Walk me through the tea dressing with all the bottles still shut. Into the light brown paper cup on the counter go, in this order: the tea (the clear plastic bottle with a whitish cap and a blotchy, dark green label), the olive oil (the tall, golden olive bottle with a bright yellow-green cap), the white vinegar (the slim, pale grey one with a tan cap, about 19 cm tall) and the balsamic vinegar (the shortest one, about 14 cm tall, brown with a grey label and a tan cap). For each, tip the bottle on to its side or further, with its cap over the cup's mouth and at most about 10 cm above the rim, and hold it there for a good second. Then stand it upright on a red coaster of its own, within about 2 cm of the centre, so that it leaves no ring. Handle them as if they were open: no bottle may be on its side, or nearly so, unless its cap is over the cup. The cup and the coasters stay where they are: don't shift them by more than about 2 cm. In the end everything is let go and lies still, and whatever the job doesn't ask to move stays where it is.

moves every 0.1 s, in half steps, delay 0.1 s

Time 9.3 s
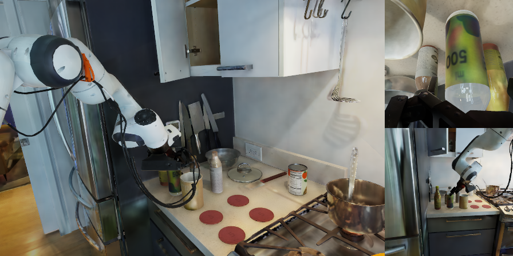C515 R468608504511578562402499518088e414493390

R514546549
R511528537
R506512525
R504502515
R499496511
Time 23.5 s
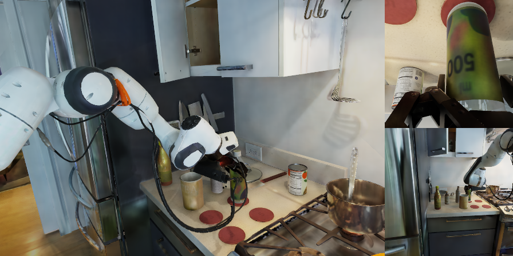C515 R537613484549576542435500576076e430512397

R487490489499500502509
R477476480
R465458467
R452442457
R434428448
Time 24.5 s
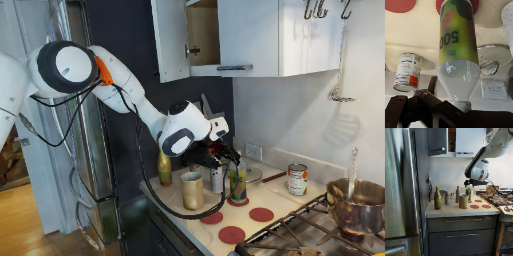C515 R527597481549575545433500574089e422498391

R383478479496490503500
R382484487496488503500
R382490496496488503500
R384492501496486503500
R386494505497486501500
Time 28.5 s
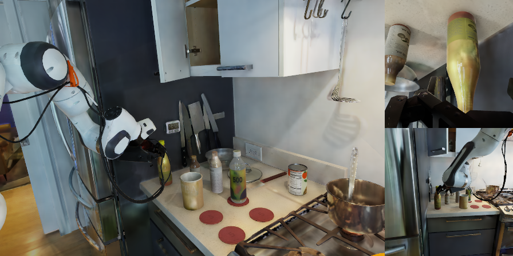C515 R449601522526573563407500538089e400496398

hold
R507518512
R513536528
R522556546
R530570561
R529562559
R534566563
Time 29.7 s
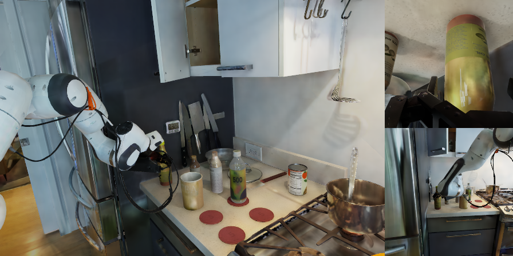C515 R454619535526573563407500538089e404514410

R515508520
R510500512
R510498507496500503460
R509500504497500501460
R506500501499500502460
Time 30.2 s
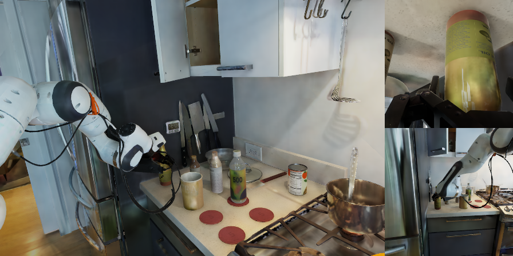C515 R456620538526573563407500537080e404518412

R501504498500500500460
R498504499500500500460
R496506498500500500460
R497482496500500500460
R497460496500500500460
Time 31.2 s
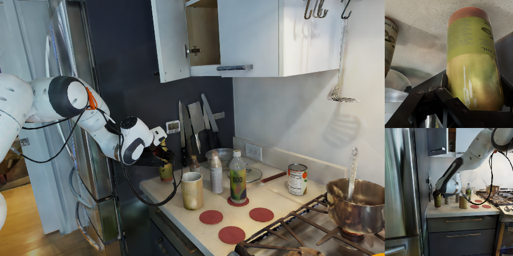C515 R457614539525574563407500537063e403515411

R492454485
R493464483
R494464484
R494464486
R495468488
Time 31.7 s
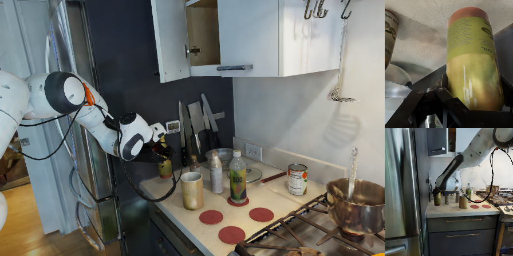C515 R456610539525574563407500537063e402512410

R495478491
R498490495
hold
R504506502
R504506506
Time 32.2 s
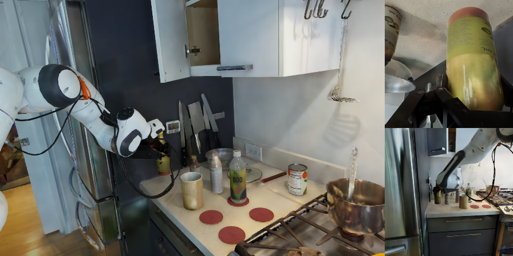C515 R456606537525574563407500537063e401508407

R503504508
R503502508
R503502508
R503502508
R502502510
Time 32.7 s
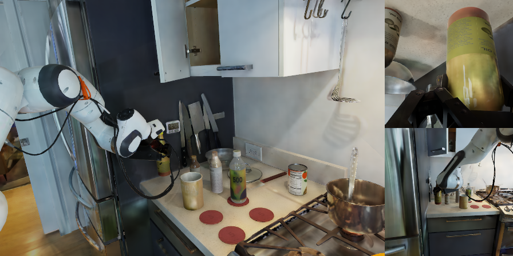C515 R456606537525574563407500538063e402508407

R502502510
R511498486501502503490
R521494461501506507490
R530490434498508513490
R531486408498508519490
R527478391494508522490
R511472410494504517490
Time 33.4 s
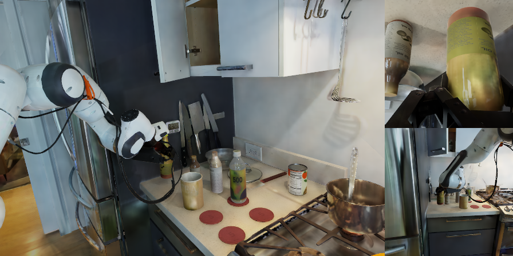C515 R461608531525575561410494544063e406506405

R498468403494504522490
R486470400491504527490
R482474391491502533490
R484472381488504539490
R485468375488504543490
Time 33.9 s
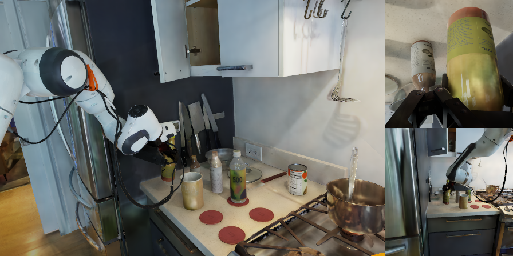C515 R466605517518579559416481551063e413497395

R481470397490500535490
R474472403491500538490
R466476406490502544490
R459480407491502551490
R461480406492502554490
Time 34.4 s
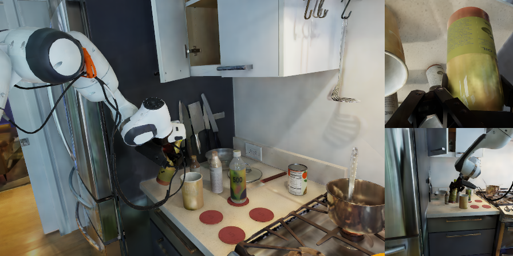C515 R467603501501584554427463557063e418489384

R460480414492500554490
R457482424493500555490
R453484437493500555490
R452486448495500556490
R452482461494500557490
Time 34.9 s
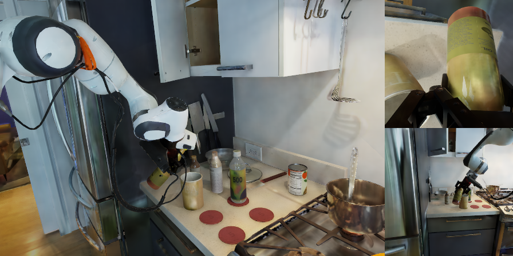C515 R465603490477583551443446562063e421486377

R456478472495500560490
R463472484494502562490
R469470491494502562490
R475468497494502564490
R479466497494502564490
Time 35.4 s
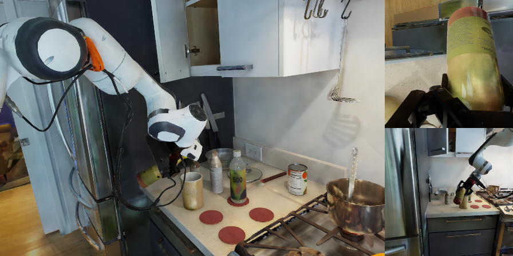C515 R458601483450571549466432564063e427489375

R486462497494502564490
R488460497493500565490
R490456497493500565490
R493456496493500565490
R495458497493500559490
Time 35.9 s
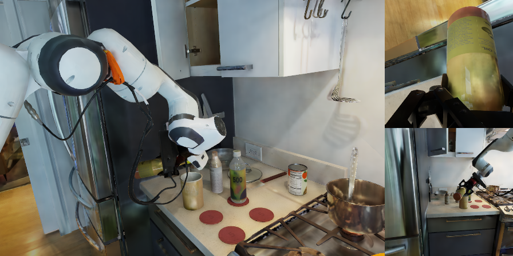C515 R457597482430552548491426567063e436496375

R495460497494498553490
R494466499495498538490
R492470498496496527490
R489470499497496521490
R488468497498496517490
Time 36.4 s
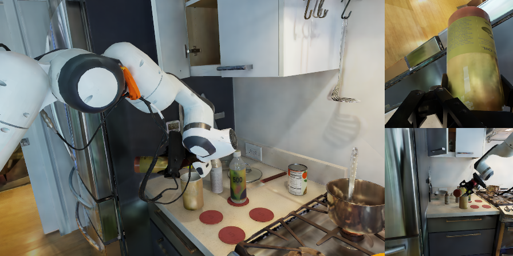C515 R458595482422539549507427568063e442503376

R487470496497496514490
R486470493497496514490
R489476495498496513490
R494484495500498509490
R498494495
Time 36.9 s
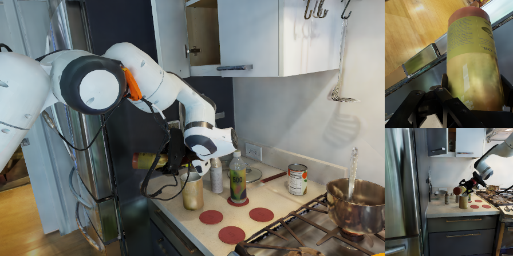C515 R456592482419535547509428569063e443504376

hold
hold
hold
hold
hold
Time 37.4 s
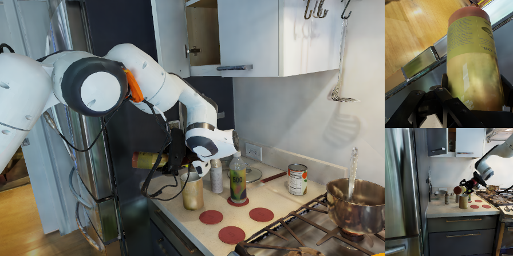C515 R456592482418533547511428569063e444504375

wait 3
R501508498498498490490
R503514495496498480490
R507526490495496464490
R510536485493494450490
R509538478493492441490
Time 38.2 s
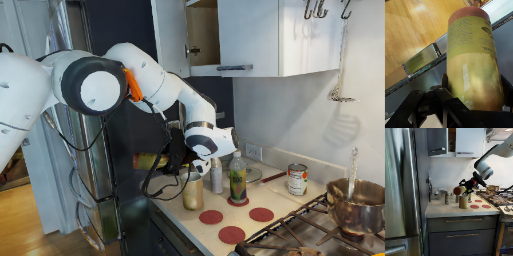C515 R457593482420538546507428570063e443503376

R507538468491492436490
R509534460492490434490
R511530454493490432490
R516524448493490432490
R522518446493490432490
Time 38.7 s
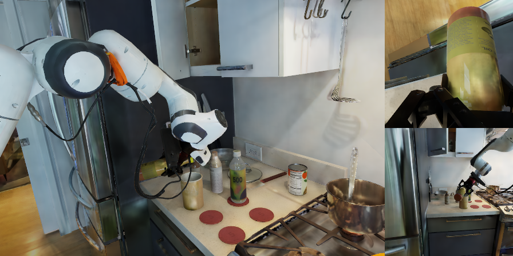C515 R460599482435564542481433572063e435496377

R528508442493490432490
R533498441494490430490
R540486435494490430490
R546478433494490430490
R557470428496492431490
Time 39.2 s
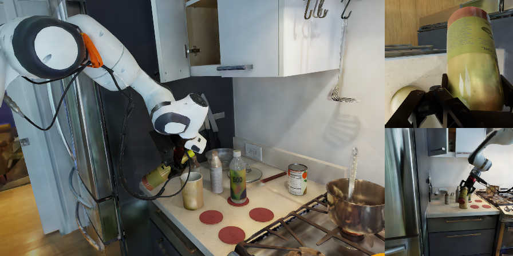C515 R466601477461584537457448574063e424487374

R566466423496494431490
R575464419496496436490
R580464419497496438490
R567468430499498448490
R572470439499500451490
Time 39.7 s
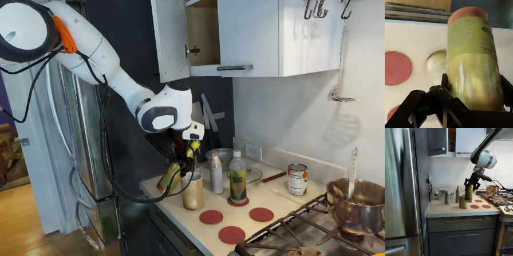C515 R479598468491593534442467574063e416480369

R577472446500500453490
R576472453501500456490
R582474460501500456490
R587476467504500455490
R588476474505500458490
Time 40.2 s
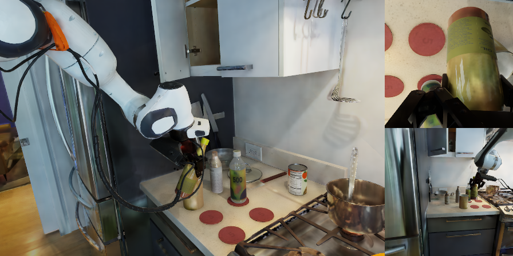C515 R494596460513593535438480576063e414479367

R591482482506502461490
R596488489506502461490
R603494494506502461490
R580494501504500469490
R583494507503500470490
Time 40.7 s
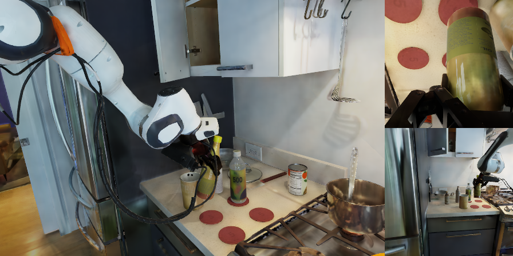C515 R510596456531588536439489579063e417481369

R591490513506500470490
R606488516507500468490
R589490514505498471490
R593494514504498473490
R600496513502500472490
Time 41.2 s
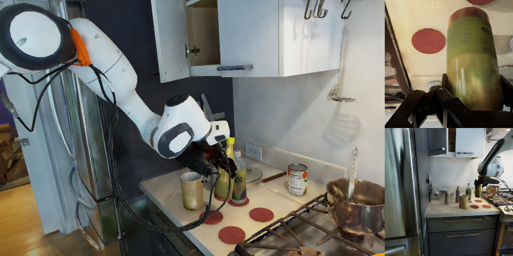C515 R523598455541583537442493581063e423486373

R610496511503500470490
R594492512502498472490
R593498514503498475490
R596504513502500477490
R603506512502500477490
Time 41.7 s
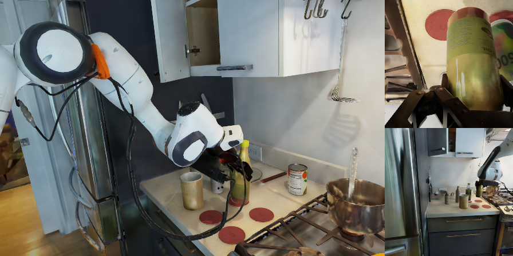C515 R538602454549580536446495584063e430493378

R600516513502500477490
R593524514502500479490
R570516516501498480490
R548518516500496482490
R530518517502494483490
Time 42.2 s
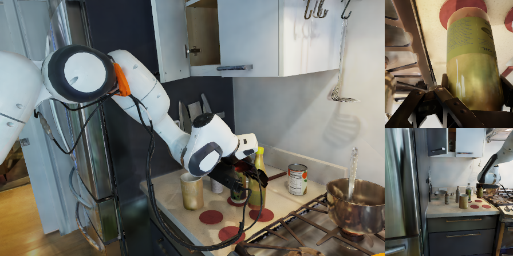C515 R551609454553577534449497586063e438502381

R519506516501494485490
R517492515501494485490
R515480514501494485490
R515472514501494485490
R514470513501494485490
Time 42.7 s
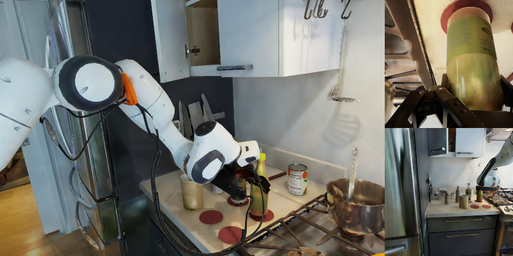C515 R552614454554577534450497586063e440506383

R512472512501494485490
R509478509500494487490
R506498505498494490490
R504516502498496495490
R502530496
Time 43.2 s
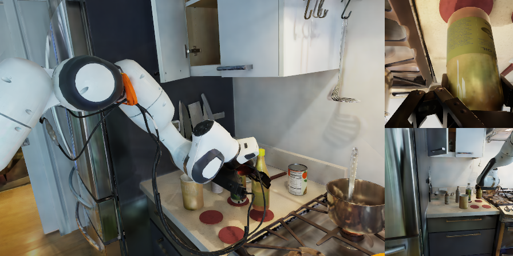C515 R553611456557574536448499585063e440507383

R502526496
R503522499
R504518500
R504516502
R504514502
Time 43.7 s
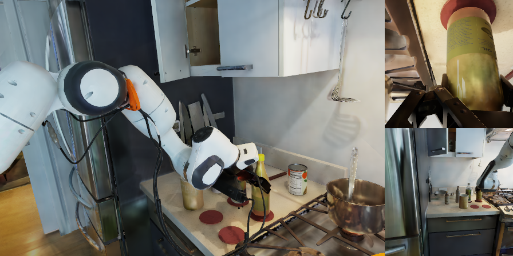C515 R553616456558574536448500585063e441509384

R504516502
R504516502
R504512502
R504508502
R502502501
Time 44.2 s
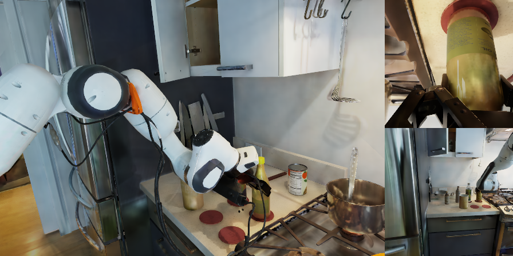C515 R553618456558574535448500585063e442511385

R502500501
hold
hold
hold
hold
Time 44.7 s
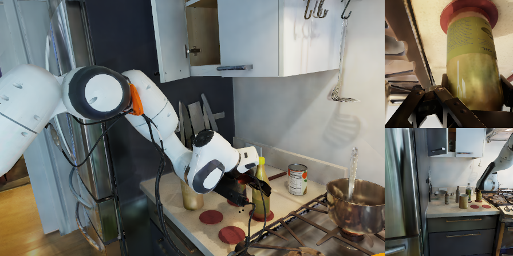C515 R554618456558573536448499585063e442511385

hold
hold
hold
hold
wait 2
R500500500500500500526
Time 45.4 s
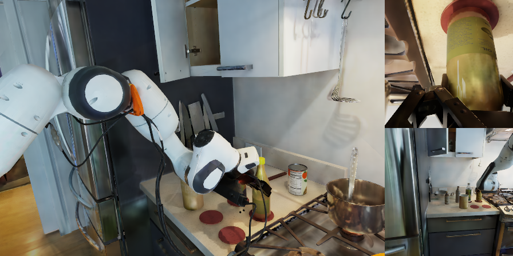C515 R554619456558573536447500585063e443511384

R500500500500500500526
R500500500500500500526
R496508498499500502518
R479500488498500504509
R466486479
